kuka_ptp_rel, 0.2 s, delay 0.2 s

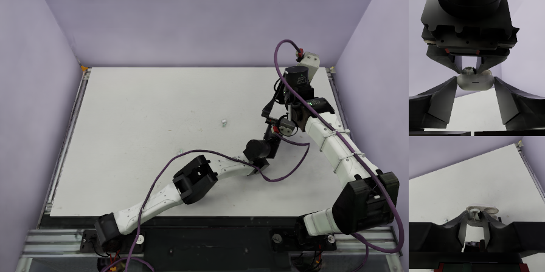R joints 13 82 71 -22 23 22, 420 -260 253, 86 -19 -47, -28 -95 -13, 27. L joints -63 172 142 77 -28 32, 401 -264 228, 69 -32 65, -36 -93 -8, 68. Camera -169 6 949, 52 0 -86, -1 -100 -1

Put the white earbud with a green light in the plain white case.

R: PTP_REL {A1 0.04, A2 -0.19, A3 -0.14, A4 0.33, A5 0.14, A6 -0.03}
R: GRIP(15.6)
L: PTP_REL {A1 0.00, A2 0.00, A3 0.00, A4 0.00, A5 0.08, A6 0.00}
L: GRIP(26.9)
